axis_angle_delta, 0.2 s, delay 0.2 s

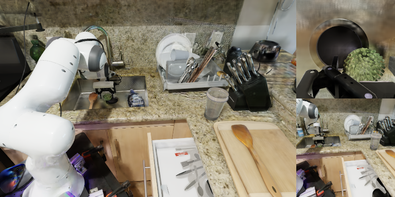R 462 530 17, -2 -3 -100, -81 58 0, 84. Camera 53 -447 779, 51 61 -61, 77 -64 0

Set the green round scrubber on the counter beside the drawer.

position: 0.5 0.8 -0.6; rotation: 0.82 -0.58 -0.02 1.6; gripper: 4.4
